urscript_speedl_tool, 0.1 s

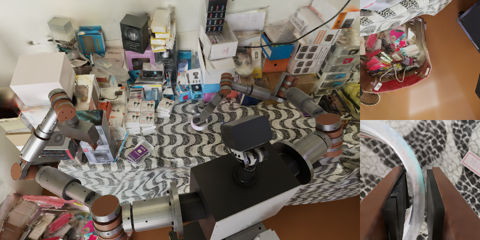R 123 1156 922, -31 93 20, 54 0 84, 11. L -395 889 560, 2 100 -1, 94 -2 -34, 72. Camera 1210, -1 79 61, 100 1 0

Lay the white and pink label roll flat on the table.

speedl(in_tool([-0.147, 0.039, -0.018, 0.00, -0.15, 0.03]), a=5) # right
rq_move(236) # right
speedl(in_tool([0.000, 0.000, 0.000, 0.00, 0.00, 0.00]), a=5) # left
rq_move(0) # left
